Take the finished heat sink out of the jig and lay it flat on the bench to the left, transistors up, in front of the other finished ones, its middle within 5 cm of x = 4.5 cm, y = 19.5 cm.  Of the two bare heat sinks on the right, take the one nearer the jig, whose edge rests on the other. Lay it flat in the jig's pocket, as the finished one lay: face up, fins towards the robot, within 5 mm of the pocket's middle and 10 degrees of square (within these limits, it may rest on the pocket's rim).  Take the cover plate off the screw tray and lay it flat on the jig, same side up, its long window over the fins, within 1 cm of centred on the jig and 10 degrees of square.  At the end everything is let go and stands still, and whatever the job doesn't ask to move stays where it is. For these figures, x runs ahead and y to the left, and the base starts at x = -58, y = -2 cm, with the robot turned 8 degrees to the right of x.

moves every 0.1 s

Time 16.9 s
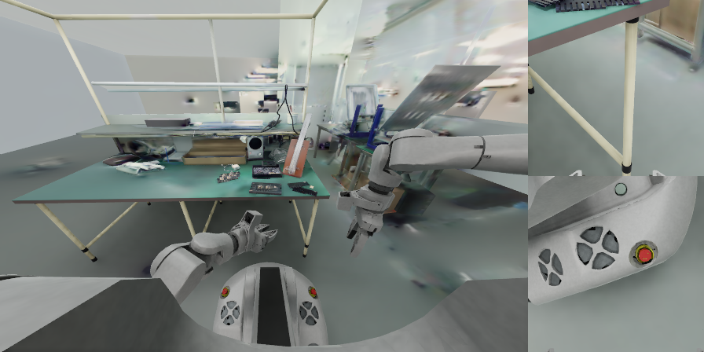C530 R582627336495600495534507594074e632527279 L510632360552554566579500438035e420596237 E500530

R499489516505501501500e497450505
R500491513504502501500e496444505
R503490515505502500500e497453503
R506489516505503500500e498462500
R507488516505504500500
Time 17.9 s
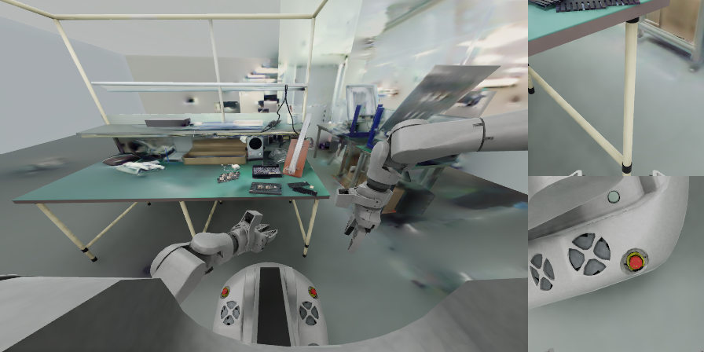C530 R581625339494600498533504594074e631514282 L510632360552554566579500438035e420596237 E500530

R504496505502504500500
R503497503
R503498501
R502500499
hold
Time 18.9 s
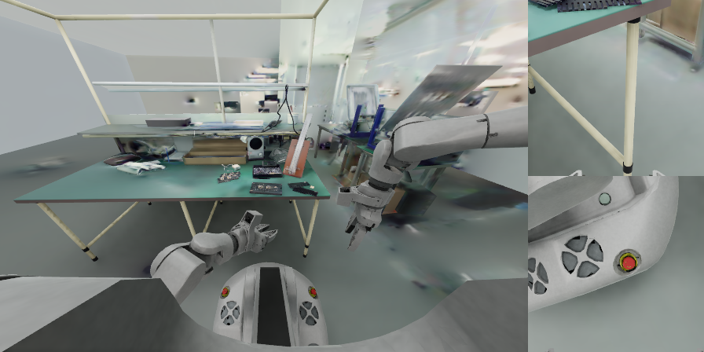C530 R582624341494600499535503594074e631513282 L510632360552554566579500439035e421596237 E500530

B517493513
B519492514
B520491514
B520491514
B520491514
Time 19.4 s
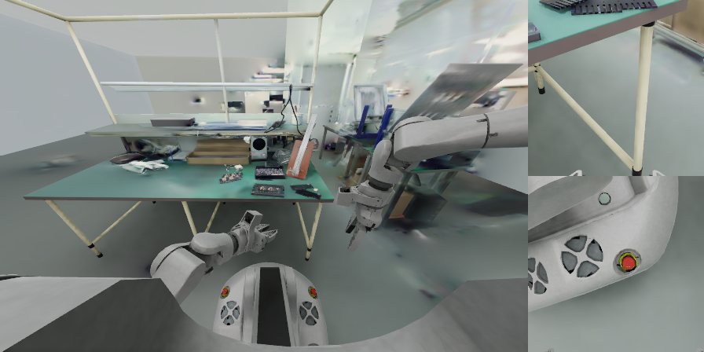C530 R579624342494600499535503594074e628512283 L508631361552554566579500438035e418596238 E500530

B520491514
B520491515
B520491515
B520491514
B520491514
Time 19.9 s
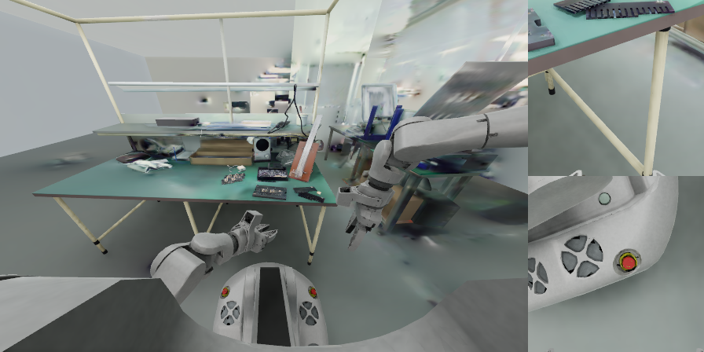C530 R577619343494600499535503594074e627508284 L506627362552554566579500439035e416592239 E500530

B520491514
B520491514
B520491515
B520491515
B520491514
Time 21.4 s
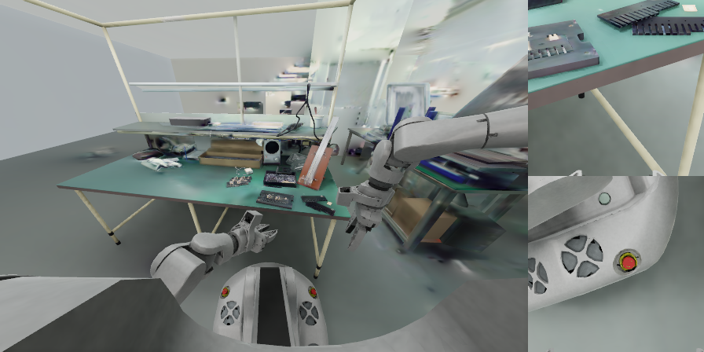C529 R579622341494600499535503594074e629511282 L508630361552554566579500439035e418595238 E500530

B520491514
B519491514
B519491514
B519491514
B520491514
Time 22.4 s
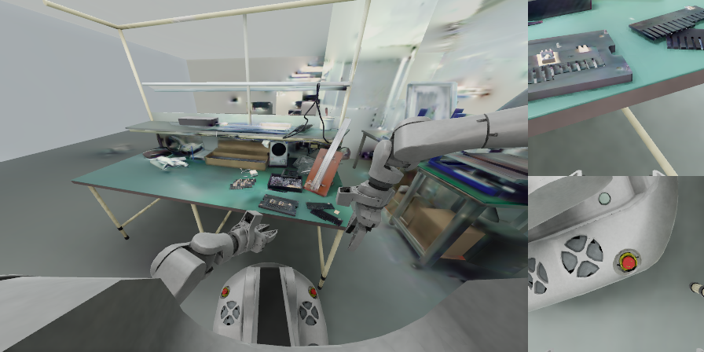C530 R581623341494600499536503593073e630512282 L510631361552554566579500438035e419596238 E500530

B519491514
B519491514
B519491514
B520491514
B520491514
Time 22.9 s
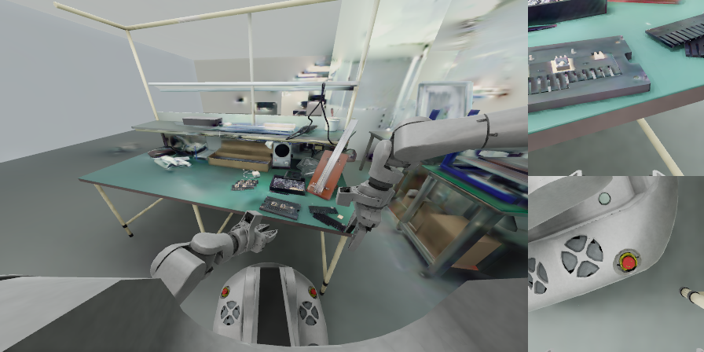C531 R578621337494600499535503593074e627510278 L506629357552554566579500438035e416594234 E500530

B520491514
B520491514
B519491514
B519491514
B519491514
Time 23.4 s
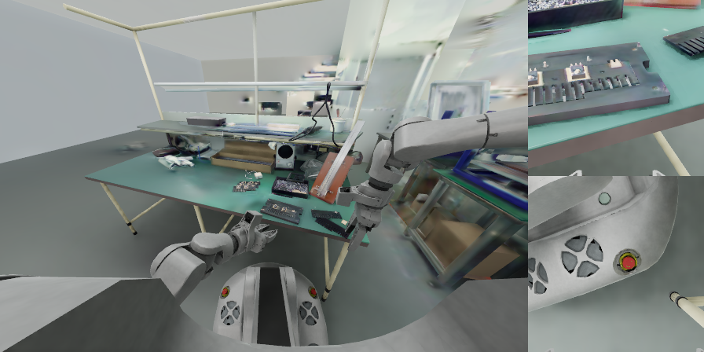C530 R581625341494600499535503594073e631514282 L509633360551554567579500439035e420597236 E500530

B519491514
B520491515
B520491515
B520491514
B519491514
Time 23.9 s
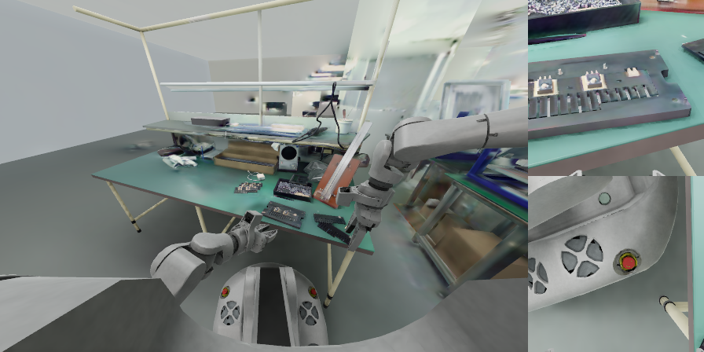C529 R585625341494600499535503594073e634513282 L513632360552554566579500439035e424597237 E500530

B519491514
B519491514
B519491514
B520491514
B520491514
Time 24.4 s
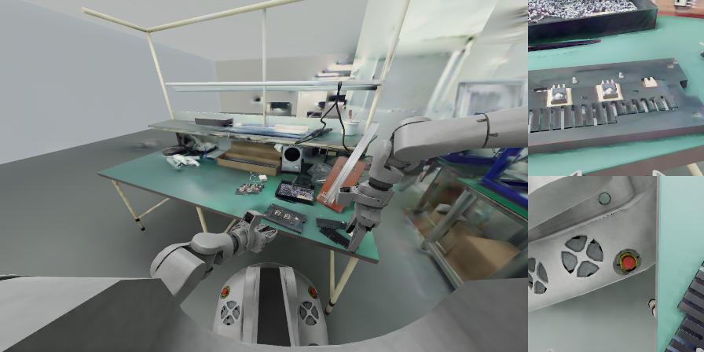C529 R580622344494600499534503594073e630511285 L508630363551554567579500439035e420594239 E500530

B520491514
B520492514
B520492514
B520492515
B520493515
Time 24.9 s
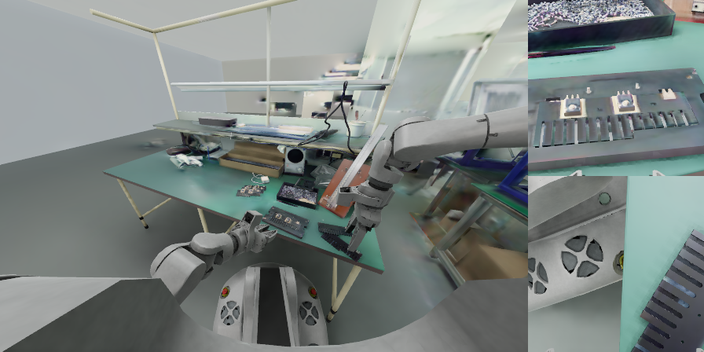C530 R578622344494600499535503594073e628510285 L507629363551554566579500439035e417594239 E500530

B520493514
B520493514
B520494514
B520494514
B521494514
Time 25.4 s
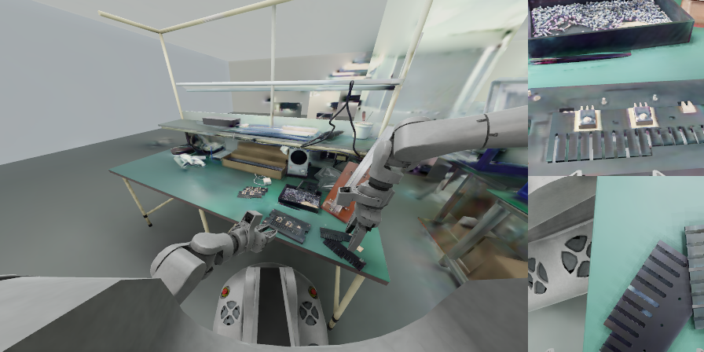C529 R579623342494600499536503593073e628511283 L508630362552554566579500438035e417595239 E500530

B521494514
B521494514
B521494515
B521494515
B521494514
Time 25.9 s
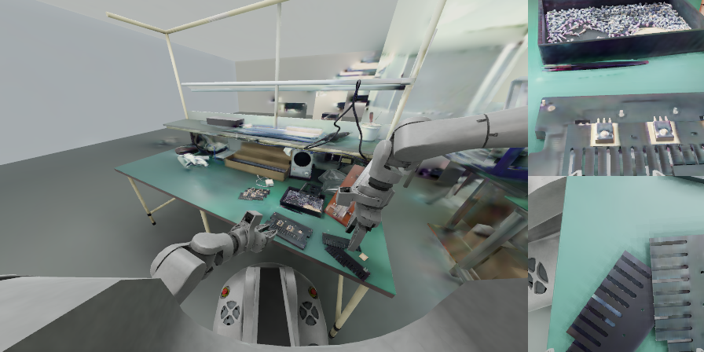C530 R579623341494600499535503593073e628512282 L507631361552554566579500438035e417596238 E500530

B521494514
B521494514
B516496510
B511497506
B507499503
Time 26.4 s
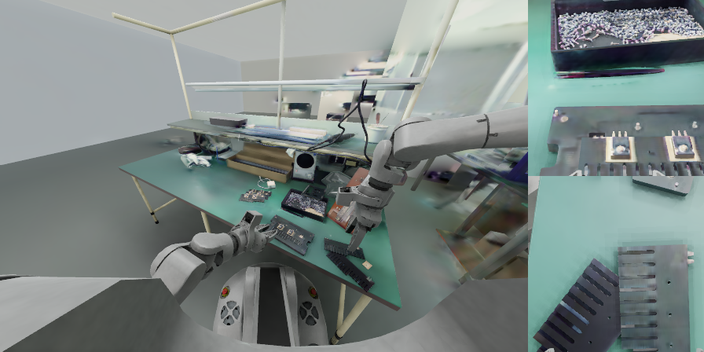C530 R581623343494600499536503593073e630512284 L509630362552554566579500438035e419595240 E500530

hold
hold
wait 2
R499509505499499501500 L505503506
R497519511498498502500 L510507511
R496524511498498502500 L510507514
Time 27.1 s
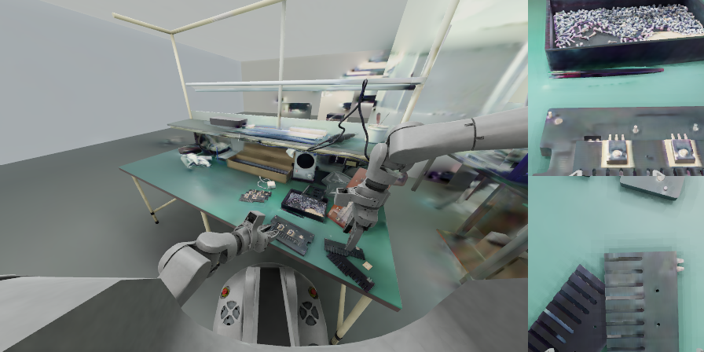C530 R580627346493600498535504594073e629512286 L512633364552555566578500438035e420596242 E500530

R497524508498498502500 L508505513
R497520507 L507504511
R497515505 L506502509
R498513502 L505502507
R498511501499499501500 L504502507
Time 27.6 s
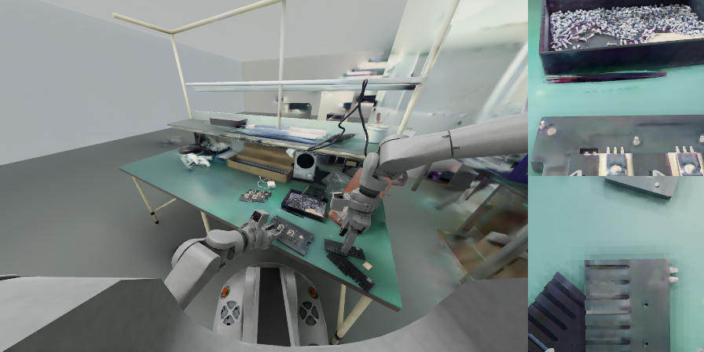C530 R580635349491600497533506594073e627515291 L515635368552554566578500438035e423597246 E500530

R497509501 L503501506
R497508500 L502501505
R498507500 L502501504
R498507501 L503501504500499501500
R498507502 L503501505
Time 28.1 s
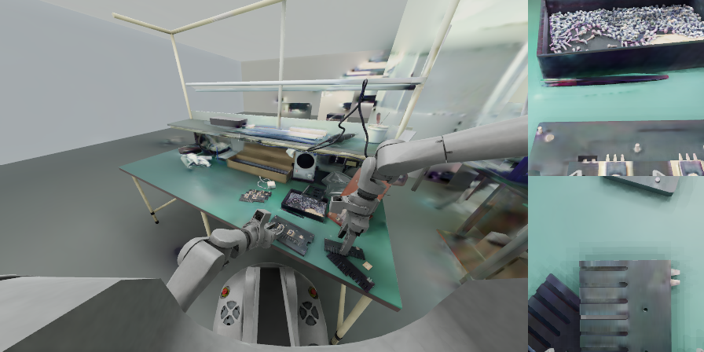C530 R580639349491600496533507594073e626516292 L517636370552554566579500438035e424598248 E500530

R497506501 L502502504
R497503500 L500501502
R497501500
R498500500
R498500500
R498500500
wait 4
R498501500 L501501502
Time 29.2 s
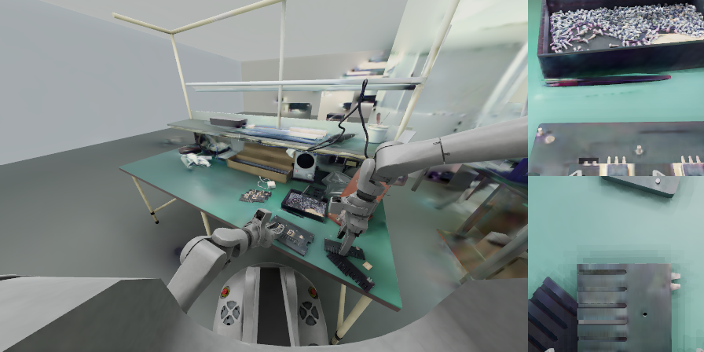C530 R579640349491599496533507594073e626517292 L517636371551555566579500439035e425598249 E500530

R497502501 L503503504
R497502501 L503503505
R498502501 L503502505
R498502501 L503502505
R498502501 L503502505
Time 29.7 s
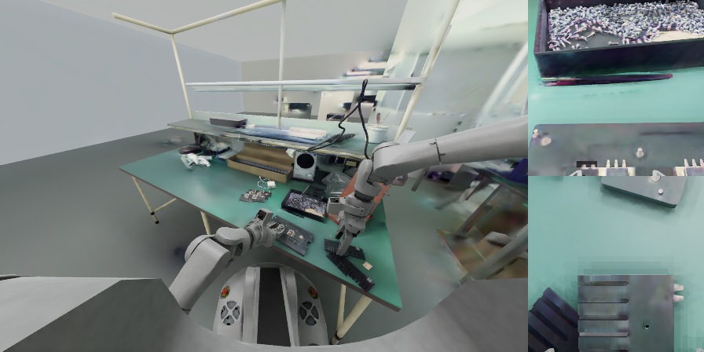C530 R578641349490599496532507594073e625517294 L519638372551555566579500439035e426599251 E500530

R498502501 L503501506
R498502501 L504501506
R498502501 L503501505
R500502501 L502502503
R502502500 L501502502
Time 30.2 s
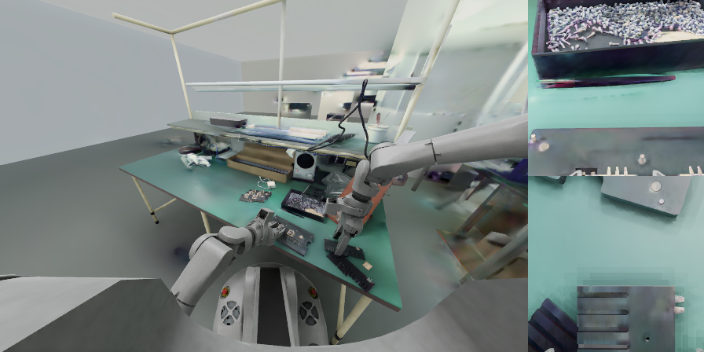C530 R576641350490599496532507594073e625517295 L520639374551555566579500439035e427599252 E500530

R502502500 L501502501
R501502500 L500502501
R501502501 L500502501
L500503500
R501501500 L500503500
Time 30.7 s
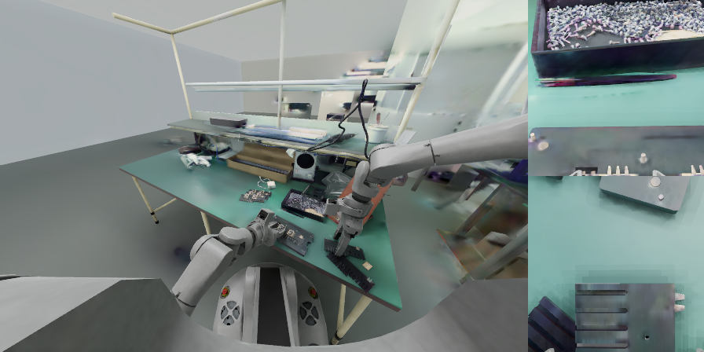C530 R577642350491599496532507594073e624518295 L520640375551555566579500439035e427599252 E500530

L500504500
R500501500 L500504500
R500500500 L500500500
hold
hold
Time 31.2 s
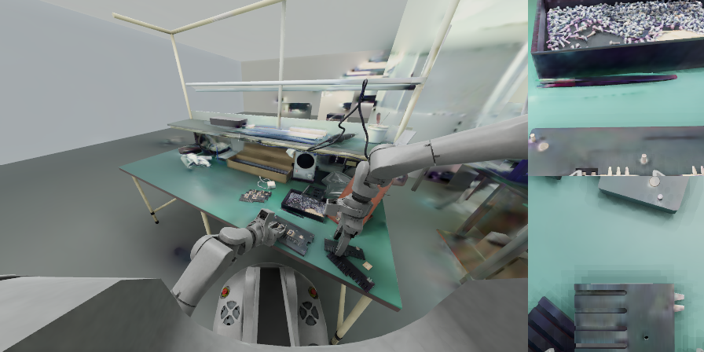C530 R577642350491599496533507594073e624518295 L520640375551555566579500439035e427599252 E500530

hold
R500500500
R500501500
hold
hold
R500502500
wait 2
R500501501
hold
R500501500
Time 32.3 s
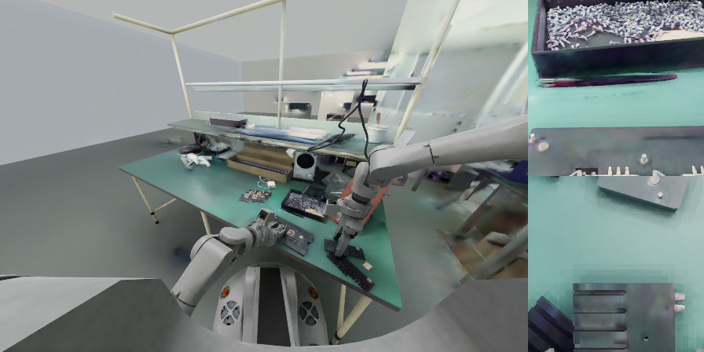C530 R577643350491599496533507594073e624518295 L520640375551555566579501439035e427599252 E500530

R500501500
R500502500
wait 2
R500501501
hold
R500501500
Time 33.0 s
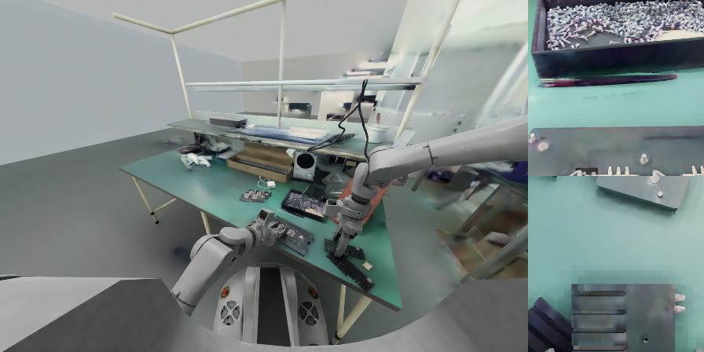C530 R577644350491599496533507594073e624518295 L520640375551555566579501439035e427599252 E500530

R500501500
R500502500
R500500500
hold
R500499500
R501498499
R501498499
R501498499
R502499498
R502500498 L500501499
R503501498 L499501498500499499500
R503501498 L499501498
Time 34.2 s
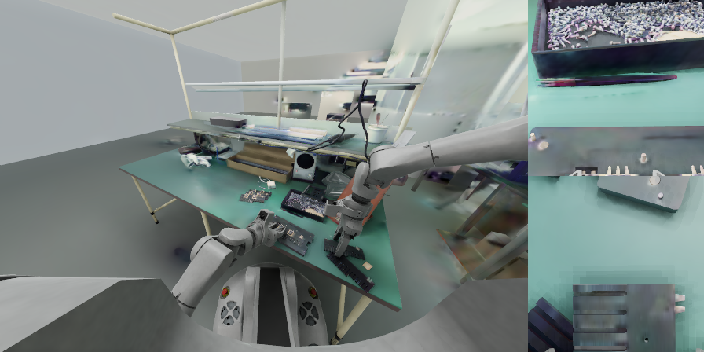C530 R577643350490599496533507594073e624518295 L520640375551554567579500439035e427599252 E500530

R502500499
R502500499500500499460 L500501500500500500465
R502500499500500499460 L500501500500500500465
R501500500500500500460 L499501500500500500484
R501500500500500500460 L499501500500500500486
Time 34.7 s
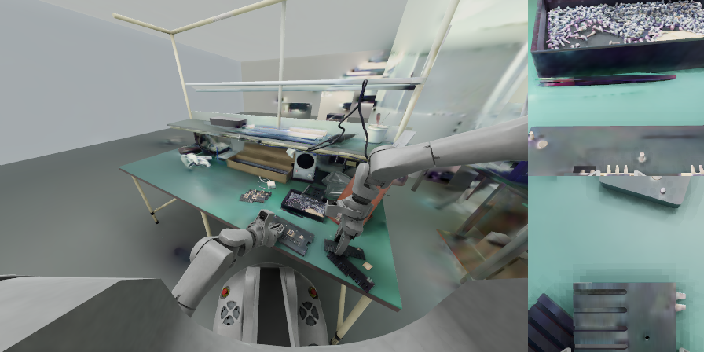C530 R577643349491600496533507594055e625518295 L520640374551554567579500439014e427599251 E500530

R500500500500500500460 L499501500500500500486
L500501500500500500486
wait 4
R499492500 L497492501
R499485499 L495484503
R491482500 L484481510500497500490
R484483503500502499490 L474484517501495499490
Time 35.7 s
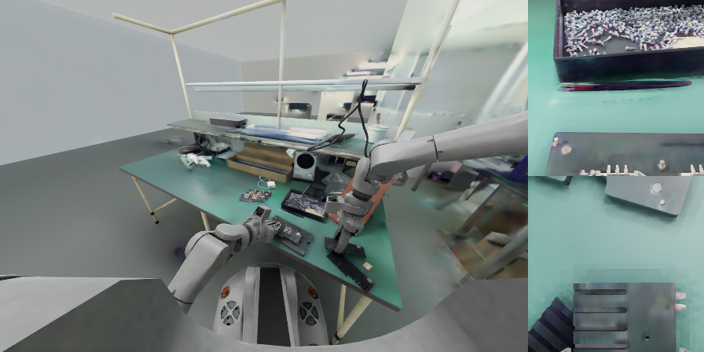C530 R575638350491599496533507594055e624516295 L514636377549555568581500442014e427599252 E500530

R488489504 L484490512501497499490
R487496504500502499490 L484494511501497499490
R479497505500504500490 L475495515500496499490
R478498506500504499490 L473496517500496500490
R478501505499504499490 L474497517501496500490
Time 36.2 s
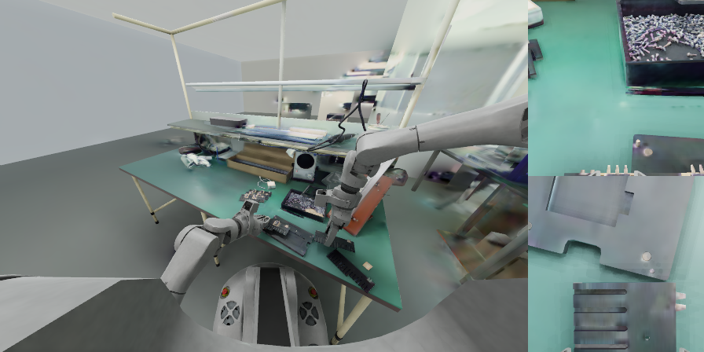C530 R565634354491600498539506592055e619515302 L502635384543555571585500448014e425598252 E500530

R475503507500504499490 L471498518501495499490
R475503507500504499490 L471498518501495499490
R475504506499503499490 L472497518501495500490
R474504508500504499490 L472496519501495500490
R474504508500504499490e476497520 L472496519501496499490
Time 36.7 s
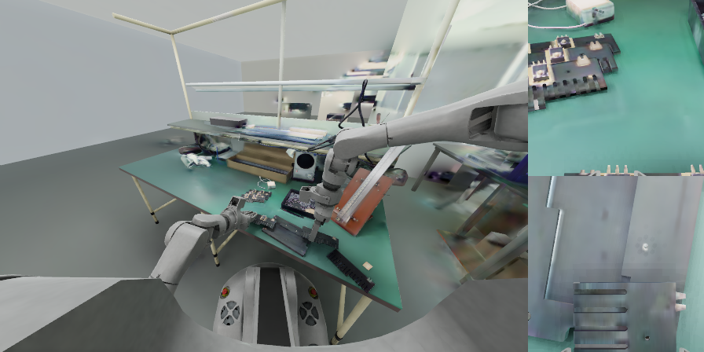C530 R551635358492600499546505588055e610517312 L486636392536555575590500456014e423597253 E500530

R474504507499504498490e474494520 L472496519501496499490
R472500513501504499490 L471496520501495499490
R471500512501503499490 L472496520501495499490
R473504507500504499490 L472496520501495499490
R472504508500504499490 L472496520501495500490
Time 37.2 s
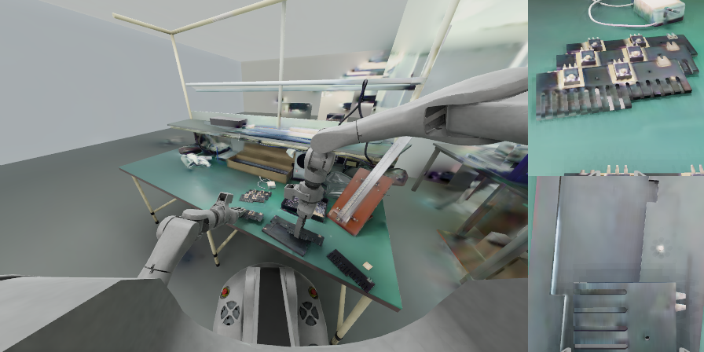C530 R538635364493600500553503584055e597517321 L470636401529555578594500465014e422597256 E500530

R474504508500503499490e473496513 L474496519501496500490
R476504507500503499490e474493511 L477498517501496499490
R478501511501503500490 L481500515501497499490
R482500509501502500490 L486501512501498499490
R485502505501502500490 L489499510502498500490
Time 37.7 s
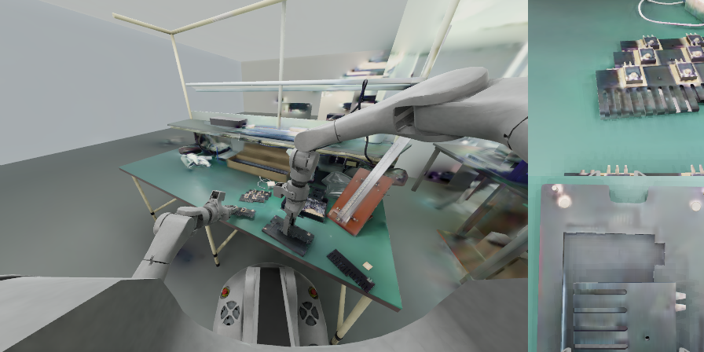C530 R528636368494600501558503581055e587516325 L459638407524555580596500471014e421596259 E500530

R489502501 L494497507
R491502501e489496503 L497499505
R490502502500501500490e488495503 L497502505
R490500504 L497502504
R493501504500501500490 L498501503
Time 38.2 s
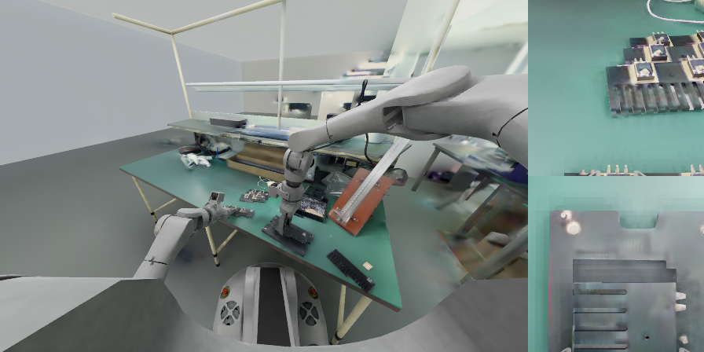C530 R524637369494600502559502581055e582515327 L458640408524555580596500472014e421596259 E500530

R494502503 L498501503
R493503500499501500490 L498502503
R492503498 L498502503
R495502498 L499500502
R497501498e497496500 L499499502
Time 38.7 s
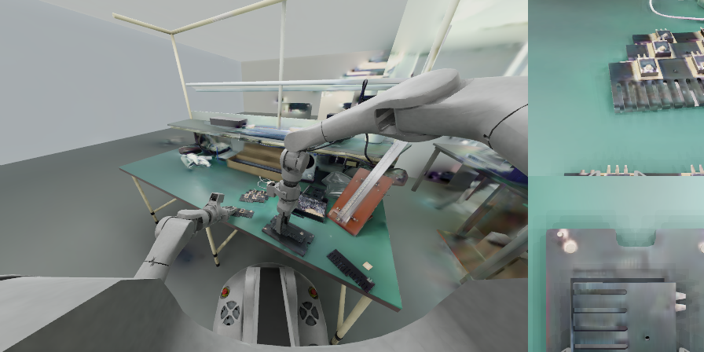C530 R522637370495600501560502580055e580516327 L457642409524554580596500472014e421596259 E500530

R498501497e498495500
R498499501
R498499500
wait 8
R500503500500501500490 L499499501500499500521
R499505499 L499499501500499500521
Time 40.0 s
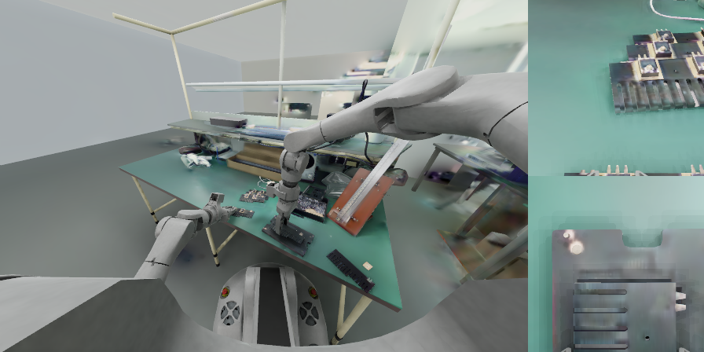C530 R521638369494600501561503579055e579515327 L457642409524554581596500472023e421596259 E500530

R500507499 L499499501500500500518
R500508499
R500508499500501500490 L498499501
R500505499 L498499501
R501503499 L498499501
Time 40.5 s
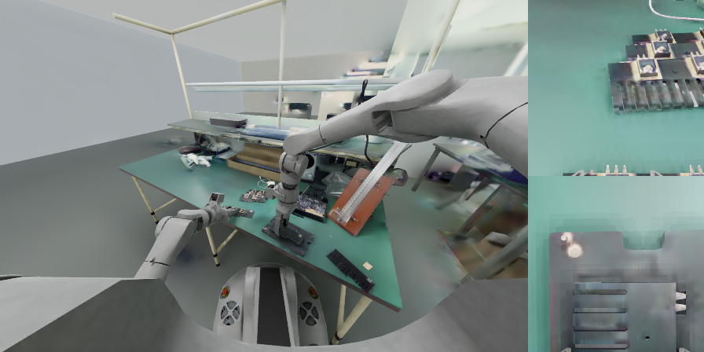C530 R520640369494600502561502579055e579516328 L457642409524554580596500472032e421596259 E500530

R501502499
R501502499
R501502499
R501502499
R501502499
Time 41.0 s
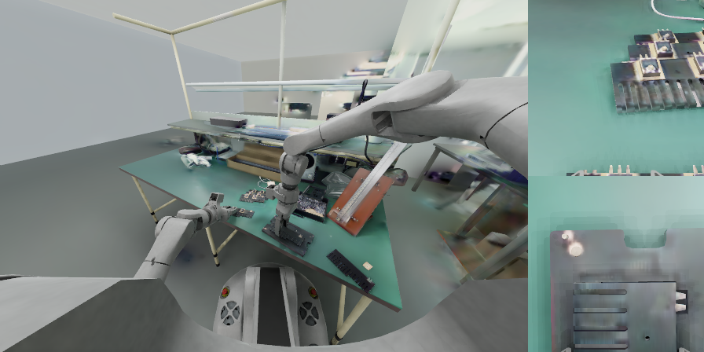C530 R520640369494600501561503579055e579516328 L457642409524554580596500472033e421596259 E500530

hold
hold
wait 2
R500500500500500500514
R500500500500500500514
R500500500500500500513
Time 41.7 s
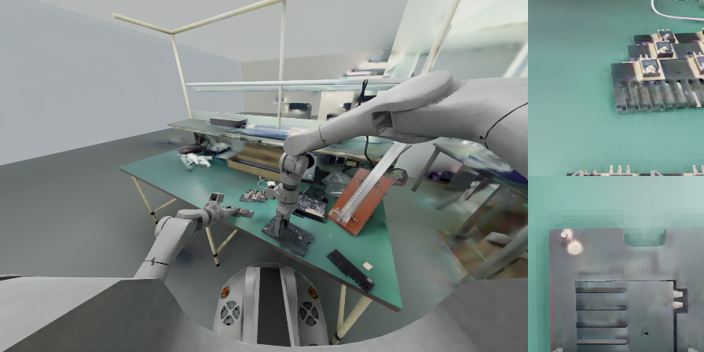C530 R520640369494600501562503579065e579516328 L457642409524554580596500472033e421596259 E500530

hold
hold
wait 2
R501489502501503500500 L500495499
R502478504503506500500 L499491497
R506470514507510501500 L497488494
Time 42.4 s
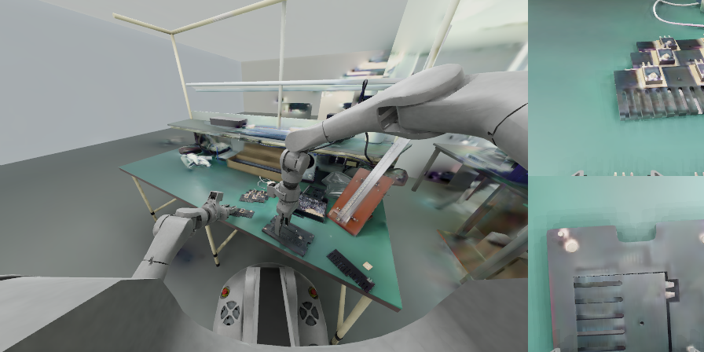C530 R521636369495600504566501575067e581514327 L456639409523554581596500472033e420596259 E500530

R508467522509514502500 L497487492
R507478517506509501500 L499493494
R510486520507509501467 L498492492
R514488525509514501467 L495487488
R518489532510517502486 L493484486
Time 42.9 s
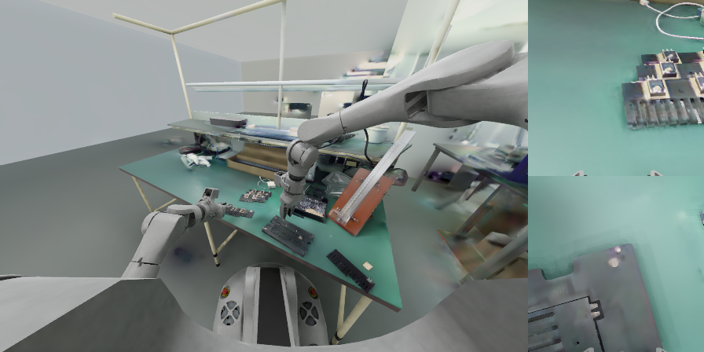C530 R527628380495598519582493557031e590508323 L453632405523554581596500472033e418595256 E500530

R519492534510517502500 L493486486
R511496521506510501500 L497493491
R510497520506509501500 L497495492
R516498527508513502500 L495492490
R512499519506510501500 L497495493
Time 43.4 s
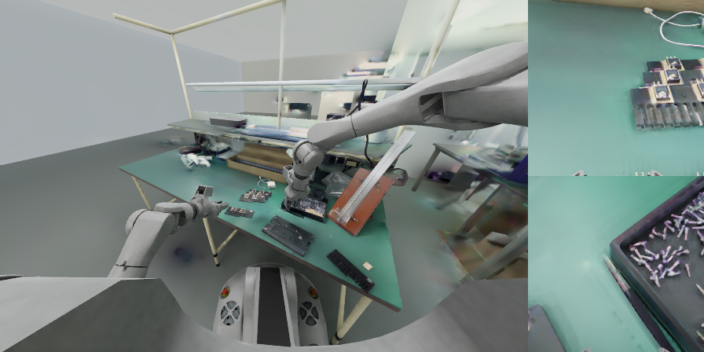C530 R535626393499594533592488537033e595509321 L449627401523554581596500472033e416594253 E500530

R512501518506510501500 L502500496
R515501526508513502500 L503501498
R512501518505510502500 L503501498
R512501518505510501500 L502501498
R516500526508514501500e498502501 L502501499
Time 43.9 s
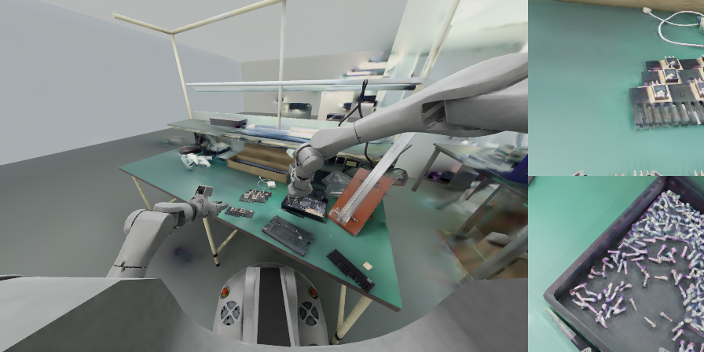C530 R542626403505590543598487516033e597512320 L449626401523554581596500472033e416594253 E500530

R511501519506510501500e497498501 L502501499
R510498521506509501500
R515496529508513502500
R512499520506510501500
R510501519506510501500
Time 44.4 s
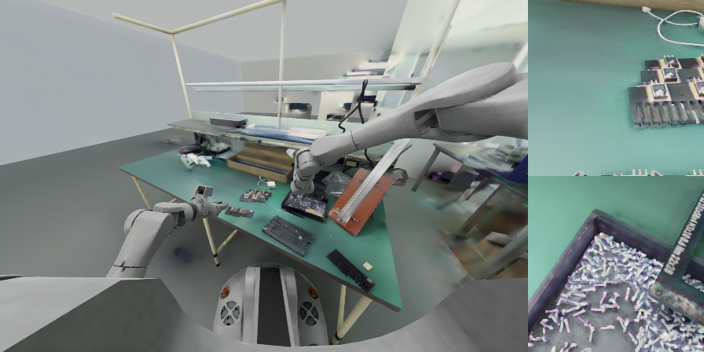C530 R549626414513585552599488496033e596515321 L449627400524554581596500472033e416594253 E500530

R513499527508513502500e488503506
R509500519506509502500e489497505
R508496522507509501500
R513495530509513501500 Le495497499
R509500520505510501500 Le495497499
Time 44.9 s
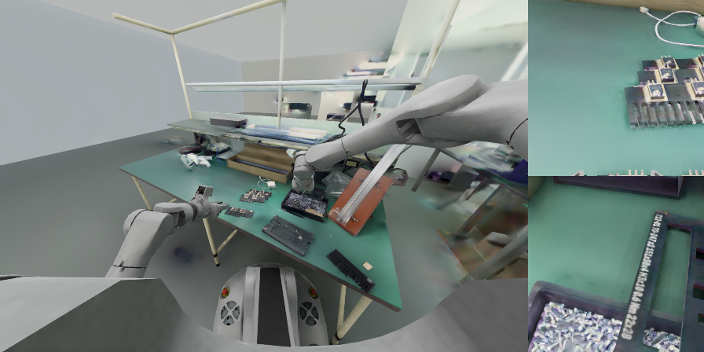C530 R556626426523578558596492474033e591518324 L450627400524554580596499472033e415594253 E500530

R507502516504508502500 L498501500
R509499520506509501500e487506505 L499500501
R510500519506510501500e485506506
R503499514504505501500
R503500511503504501500
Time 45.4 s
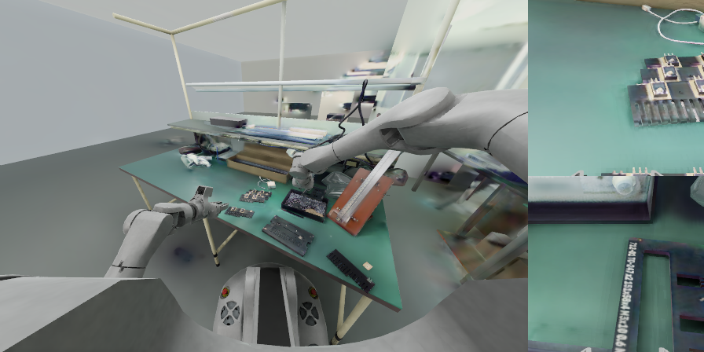C530 R561626434529574560592496461033e586522326 L449627400524554580596500472033e415594253 E500530

R504500510503505501500
R503500509503505501500
R502500507502503500500
R501500506502503500500
R501499506502503501500
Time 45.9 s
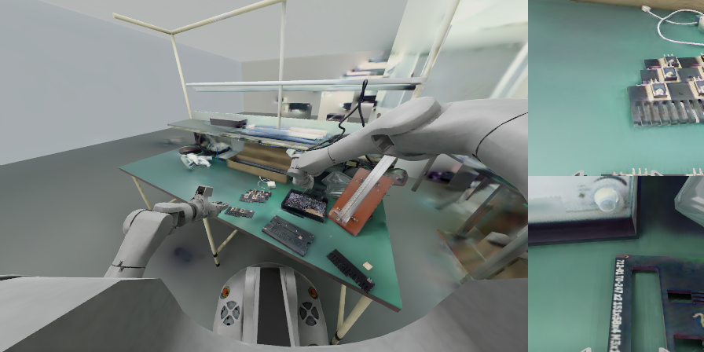C530 R564626437534572561589498454033e584525326 L449627400524554581596500472033e414594253 E500530

R500500506502503501500
R501500507502503501500
R499500505
R499499502
R497499501
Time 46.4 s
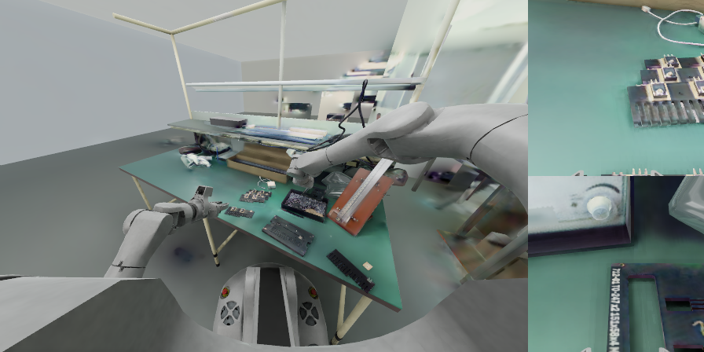C530 R565626439535571562587499451033e582527327 L449627400524554581596500472033e414593253 E500530

R497499501
R497499501
R497499501
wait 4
R502508506
R505515511
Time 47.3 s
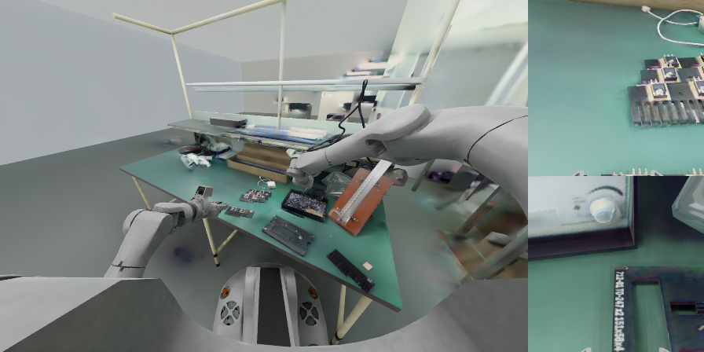C530 R565627441535570562587500451033e581529327 L449627400524554581596500472033e414593253 E500530

R504513507
R502512504
R502512506
R502512505
R501511504
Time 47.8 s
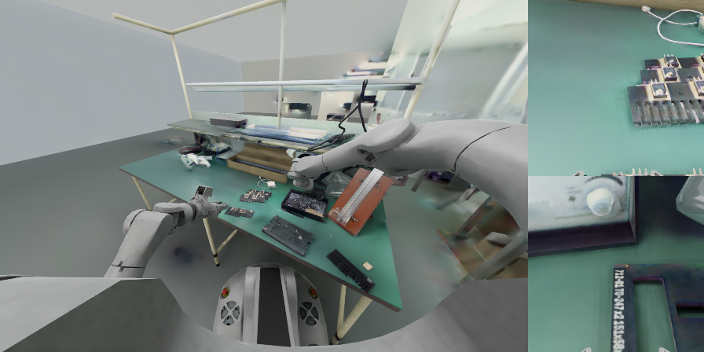C530 R567633445535570562587500451033e578535327 L449627400524554581596500472033e414593253 E500530

R500507502
R500507501
R500507502
R500508501
R500508501
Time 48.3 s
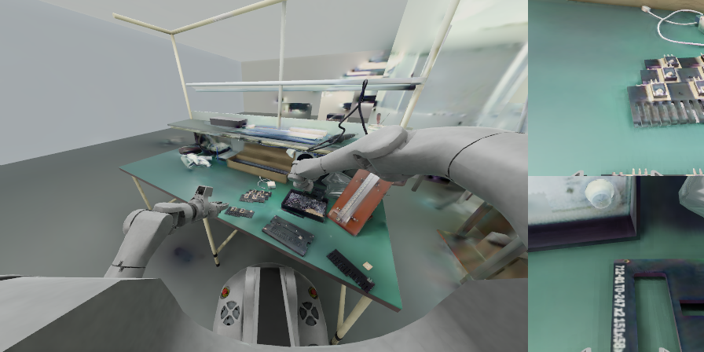C530 R568636446535570562587500451033e577538326 L449627400524554581596500472033e414593253 E500530

R500506501e498511498
R499504500e500508498
R504504498
R503501499
R502500500
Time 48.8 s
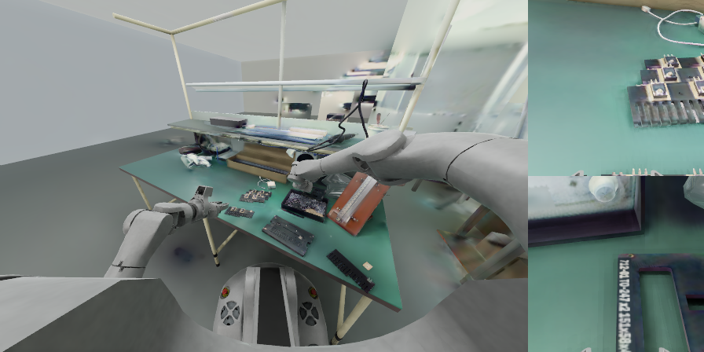C530 R567637446535571562587500451033e577540326 L449627400524554581596500472033e414593253 E500530

R502500500500500499467
R502500500500500499467
R500501500500500500484
R500500500500500500484
R500500500500500500484
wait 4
R496495496500497500490
R491490492501495500490
